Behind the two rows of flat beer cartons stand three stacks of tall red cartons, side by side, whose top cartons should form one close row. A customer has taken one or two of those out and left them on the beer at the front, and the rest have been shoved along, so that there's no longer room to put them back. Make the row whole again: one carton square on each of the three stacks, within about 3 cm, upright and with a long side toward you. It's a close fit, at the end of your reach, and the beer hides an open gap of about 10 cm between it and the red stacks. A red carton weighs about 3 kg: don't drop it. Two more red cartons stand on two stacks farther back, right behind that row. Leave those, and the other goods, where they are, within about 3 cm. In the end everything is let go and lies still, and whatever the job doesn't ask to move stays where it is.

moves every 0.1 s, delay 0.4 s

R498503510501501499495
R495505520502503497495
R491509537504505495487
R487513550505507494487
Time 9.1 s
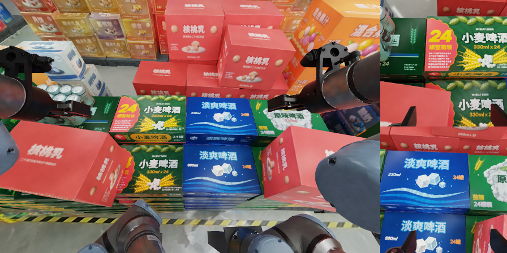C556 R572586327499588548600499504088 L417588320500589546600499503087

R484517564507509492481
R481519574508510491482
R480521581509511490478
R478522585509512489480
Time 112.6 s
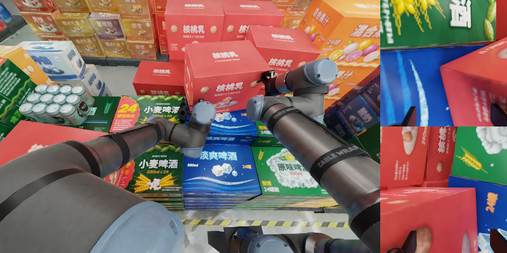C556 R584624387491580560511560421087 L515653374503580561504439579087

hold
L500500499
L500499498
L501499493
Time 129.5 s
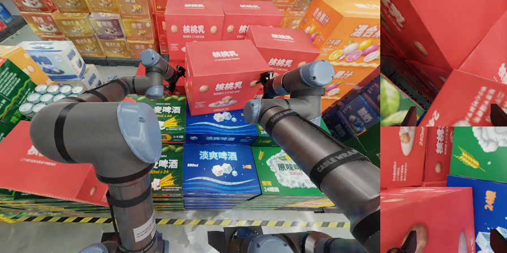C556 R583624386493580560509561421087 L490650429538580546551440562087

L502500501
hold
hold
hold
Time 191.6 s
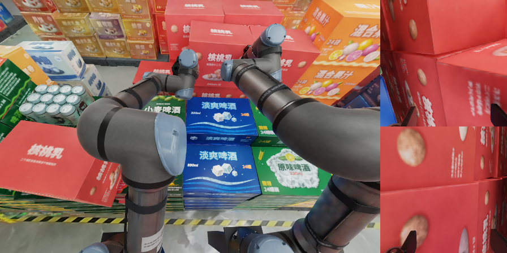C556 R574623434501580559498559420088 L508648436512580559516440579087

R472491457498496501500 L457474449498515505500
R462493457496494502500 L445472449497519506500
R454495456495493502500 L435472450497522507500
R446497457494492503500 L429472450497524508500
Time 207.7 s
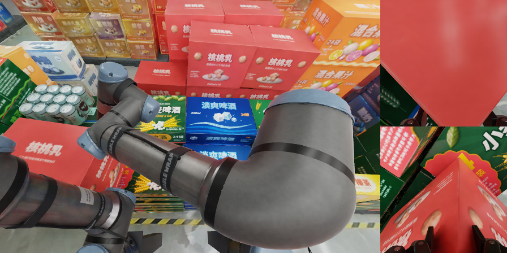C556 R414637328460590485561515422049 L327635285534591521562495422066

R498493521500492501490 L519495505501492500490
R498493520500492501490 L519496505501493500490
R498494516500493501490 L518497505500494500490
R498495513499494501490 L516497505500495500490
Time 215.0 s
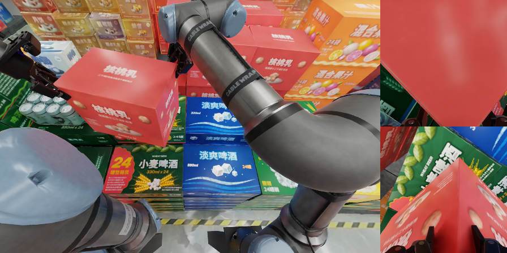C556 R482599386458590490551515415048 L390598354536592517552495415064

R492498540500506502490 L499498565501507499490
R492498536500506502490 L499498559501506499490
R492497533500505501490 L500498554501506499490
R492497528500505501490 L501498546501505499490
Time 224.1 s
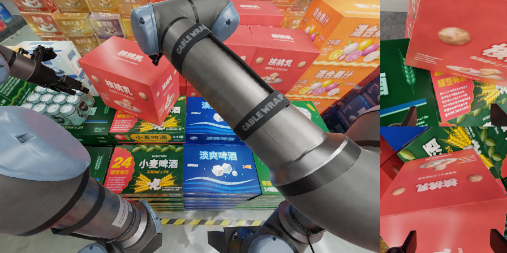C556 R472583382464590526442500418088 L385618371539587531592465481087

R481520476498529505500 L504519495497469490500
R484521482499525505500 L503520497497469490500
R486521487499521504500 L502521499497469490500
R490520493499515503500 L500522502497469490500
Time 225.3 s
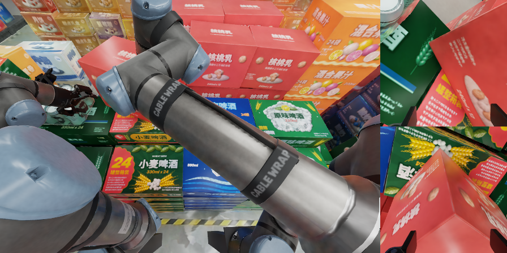C556 R461594368475589539408491461088 L388632370528582550566446551087

R500502501 L487527521498473490500
L488524519498476491500
L489521517498480492500
L492515512499486494500
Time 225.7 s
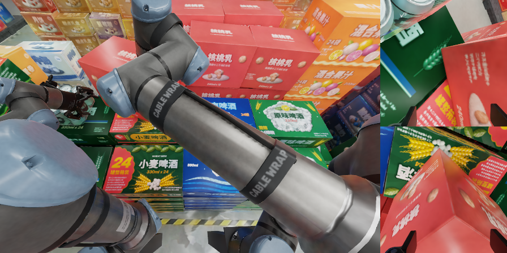C556 R461595369475589539408491462088 L386639374522581555546442567087

L494510508499491496500
L496506504500495498500
L498503502
L498501501
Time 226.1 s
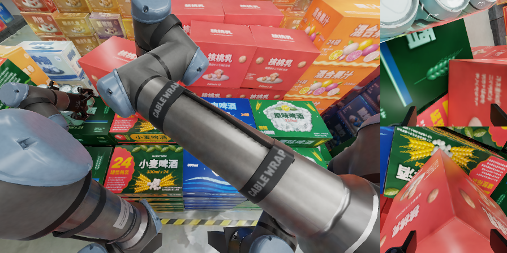C556 R461596369475589539408491462088 L383644378517580558526440576087

hold
hold
hold
hold
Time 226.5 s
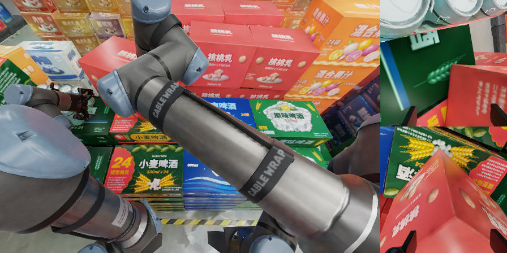C556 R461596369475589539408491462088 L382646380516580558520440577087

hold
R500502500
R499505500
R499510501
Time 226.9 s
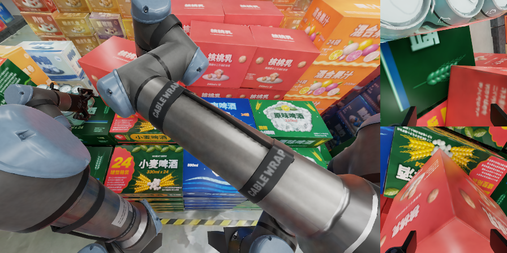C556 R461596369475589539408491462088 L382646380515580558520440577087

R499514501
R498519501
R498522502
R498525502
R498526502
R498525502
R498524501
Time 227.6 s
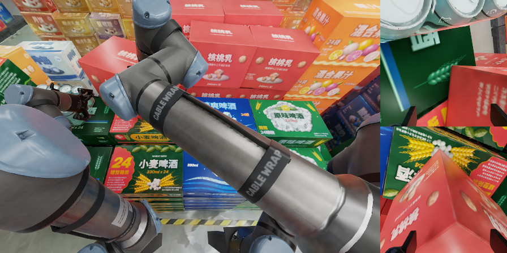C556 R461598369475589539408491462088 L382647380515580558520440577087

R498521501
R498518501
R498513501500500500491
R499509501500500500491
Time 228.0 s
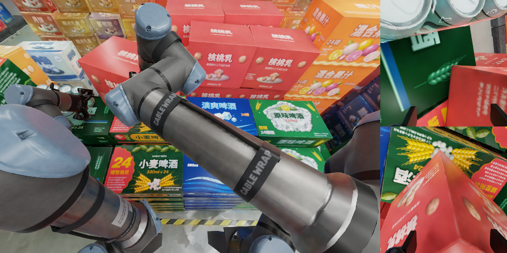C556 R461604369475589539408491462088 L382647380515580558520440577087

R499505500500500500491
R499503500
R499502500
hold
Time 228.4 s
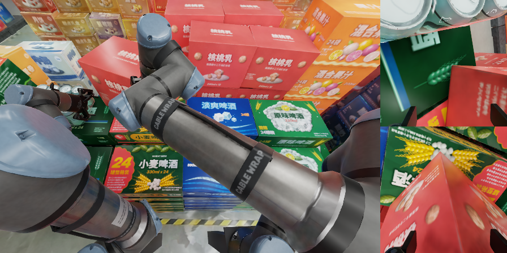C556 R460608370475589539408491462088 L382647380515580558520440577087

hold
hold
hold
hold
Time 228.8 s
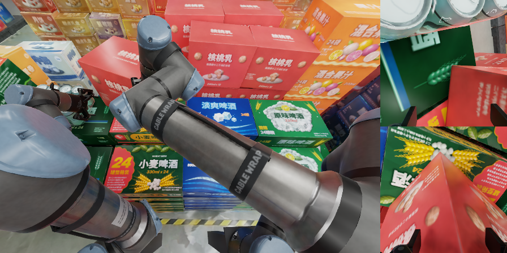C556 R460609370475589539408491462079 L382647380515580558520440577087

hold
hold
R501500500500500500494
R501500500500500500494
R501500500500500500494
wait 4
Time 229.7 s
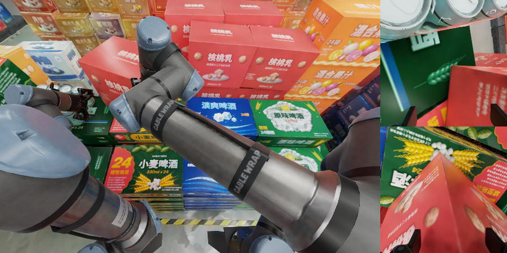C556 R460609370475589539408491462076 L382646380515580558520440577087

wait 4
R499500500500500500494
R499500500500500500494
R499500500500500500494
hold
hold
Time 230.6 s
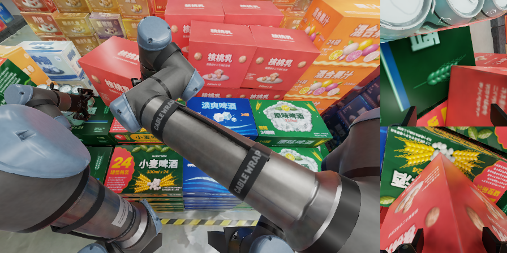C556 R460609370475589539408491462073 L382646380515580558520440577087

hold
hold
hold
hold
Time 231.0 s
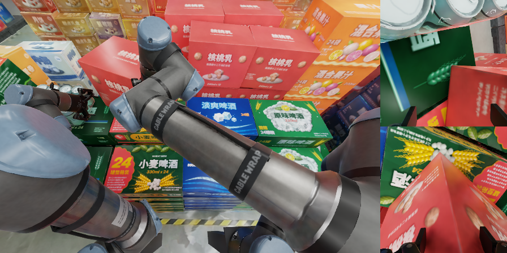C556 R460609370475589539408491462067 L382646380515580558520440577087

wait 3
R501501500500500500493
R501501500500500500493
R501501500500500500493
hold
R501500499
hold
hold
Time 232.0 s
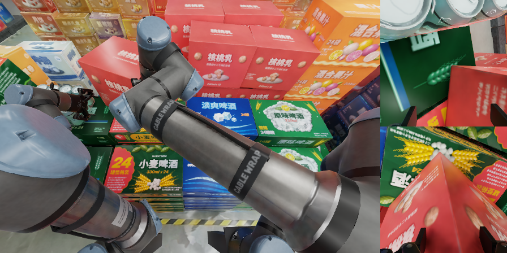C556 R460609370475589539408491462064 L382646380515580558520440577087

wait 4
R501500499500500500460
R501500499500500500460
R501500499500500500460
hold
hold
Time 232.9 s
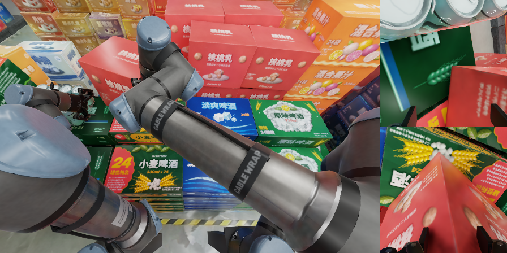C556 R460609370475589539408491462061 L382646380515580558520440577087

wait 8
R500498501
R500496501
R499495501501500500490
R499493502
R498492502
R497492502
R498493502501499500460 L501500500
R499494503500499500460 L502500499
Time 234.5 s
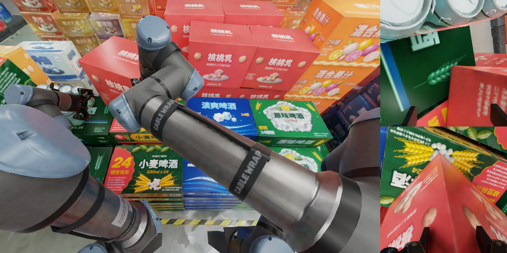C556 R460609370476589539408491462059 L382646380515580558520440577087

R500495503500499500460 L503500499500499500500
R501496503 L504500499
R502496503 L504500499
R502496504500499500490 L504500499
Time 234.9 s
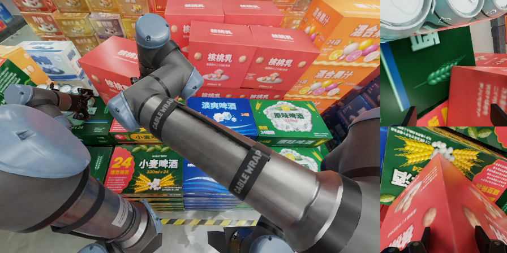C556 R460608370476589539408492462057 L382646380515580558520440577087

R503496504 L504500499
R503496504501498500490 L505499499500499500500
R503496505 L506499499
R504496505500497500460 L506499499500498500500
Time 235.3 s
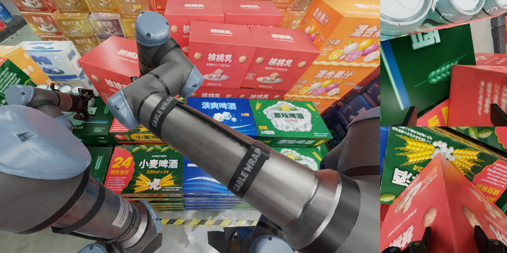C556 R460607370476589539408492461055 L383647379515580558520440577087

R505495506500497500460 L508499499
R505494507500497500460 L509500498
R507494508500496500460 L511500498500498500500
R508494510500496500460 L512500498500497500500
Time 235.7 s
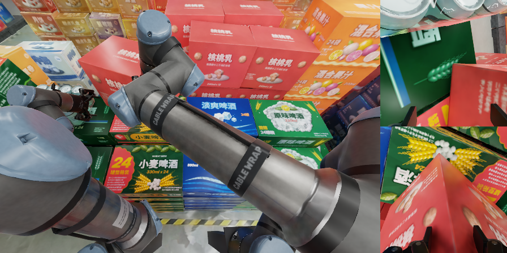C556 R461607371476589539409493460053 L384647379515580558519440578087

R510495511500495500460 L513500498500497500500
R511495511500495500460 L514499498500497500500
R511496511500495500460 L514499498500497500500
R512496511501495500460 L515499498500497500500
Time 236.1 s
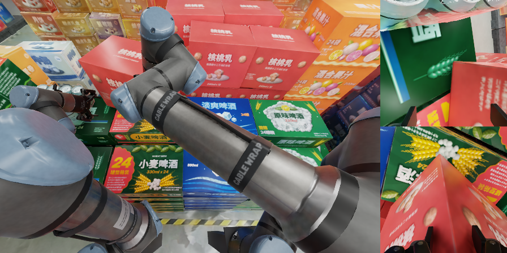C556 R462606373475589538410493458049 L386647379514580559518440578087

R512497511501495500460 L515500498500497500500
R512497511501495500460 L515500498500497500500
R512497512501495501460 L514500498500497500500
R512498512500495501460 L514500499500496500500
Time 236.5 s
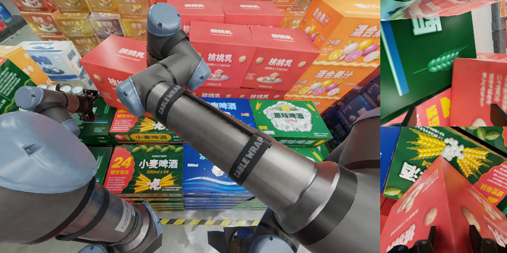C556 R465606375474590537411493454043 L389647378512580559516440578087

R512498512500495501490 L514499499500496500500
R512498513500495501490 L514499500500496500500
R512498513500495500490 L514499500500497501500
R512498513501495500490 L514499501500497501500
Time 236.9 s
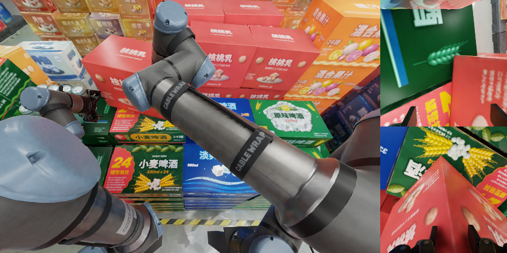C556 R468606378473590536413494451040 L392647378511580559514440579087

R512498512501495500490 L514500501
R511498512501495500490 L514500501500497500500
R511498512500495500490 L515500501500497500500
R511499513500495500464 L515499501500497500500
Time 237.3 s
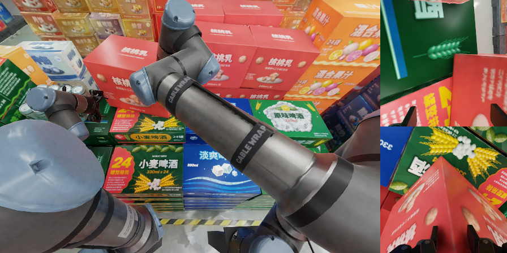C556 R471606381472589534415493447039 L395647378509580559511440579087

R511499513500494500464 L515499501500497500500
R511499513500494501464 L514499501500497500500
R511499513500494501490 L514499501500497500500
R511499513500495501490 L514500501500497500500
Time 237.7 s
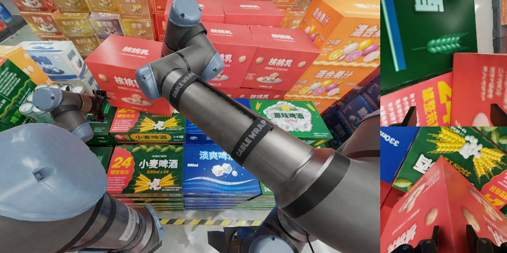C556 R474605383470589534418494444036 L399647378507580559510440580087

R511499513500495500490 L514500502500497500500
R511499513500495500490 L514500502501496500500
R511499513500495500490 L514499502501496500500
R500500500500500500490 L500500500500500500500
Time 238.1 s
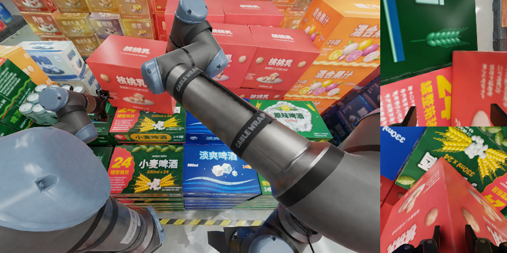C556 R476605386469589532420494440034 L402647378506580559508440580087

L500500500500500500500
R498500498 L498500500
R498500498
R498500498
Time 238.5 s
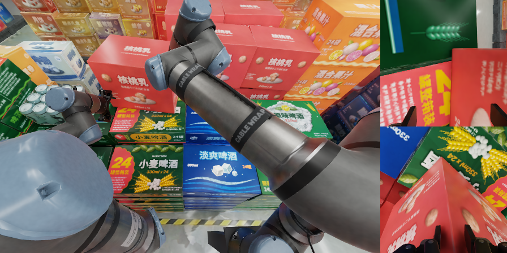C556 R478605388468589531422494438032 L405647379504580560506440580087

R498500498
R499500499
hold
hold
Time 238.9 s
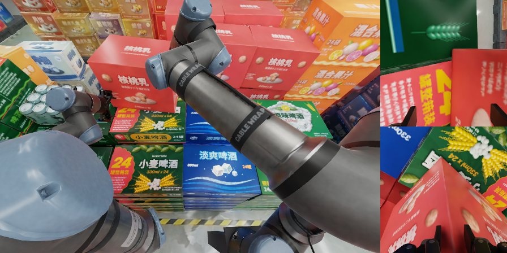C556 R478605388468589531422494438031 L405647378504580560506440580087

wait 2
R500500498500500500540 L499501501
R501500497500500500540 L498501501
R504500493500499500540 L497500502
R507500489500499500540 L497500502
R508501485502497498540 L497500503
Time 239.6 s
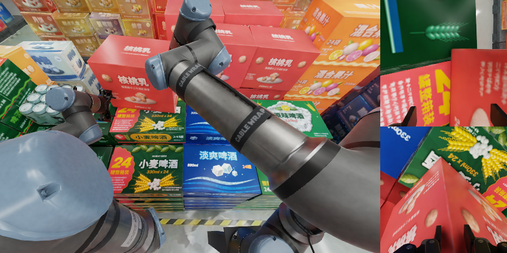C556 R478605388468589531421494438031 L405647379504580560506440580087

R509502482503495497535 L497500503
R506504480505491494519 L497500503
R503506480507487492517 L497500503
R498508482510482489512 L497500503
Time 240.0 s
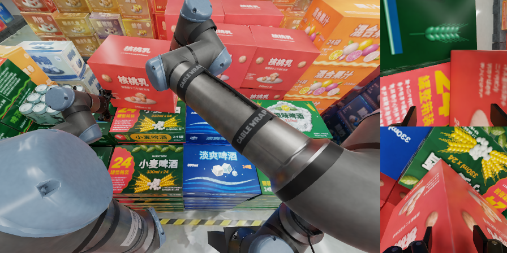C556 R479605387468590531422494438061 L405647379504580560506440580087

R494510484512479487500 L496500504
R490511486513476485500 L496500504500501500500
R488512487514475484500 L496500504
R486513488514475484500 L496499504
